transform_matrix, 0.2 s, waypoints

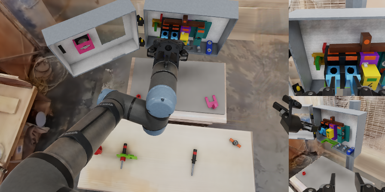R 448 -280 1215, 74 53 -41, 58 -82 0, 34. L 687 35 1152, 90 -9 -42, -10 -99 0, 31. Camera 247 80 1769, 35 5 -94, 5 -100 -3
right matrix: 0.339 0.577 0.743 0.448 0.238 -0.817 0.526 -0.280 0.910 -0.001 -0.414 1.215; gripper: 0.034
left matrix: 0.415 -0.103 0.904 0.687 -0.048 -0.995 -0.091 0.035 0.908 -0.005 -0.418 1.152; gripper: 0.031

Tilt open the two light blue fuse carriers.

left matrix: 0.419 -0.104 0.902 0.679 -0.046 -0.995 -0.093 0.035 0.907 -0.003 -0.422 1.144
